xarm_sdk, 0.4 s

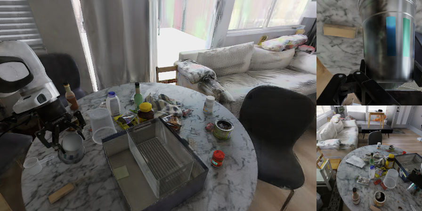R 373 -60 145, 1 -39 -92, 100 -4 3, 70. Camera 222 -515 583, 68 46 -57, 57 -82 1
arm.set_servo_cartesian([372.9, -59.8, 145.0, 178.1, 23.1, 86.9])
arm.set_gripper_position(672)

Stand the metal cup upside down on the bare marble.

arm.set_servo_cartesian([395.3, -48.6, 126.1, 180.5, 42.9, 89.1])
arm.set_gripper_position(667)
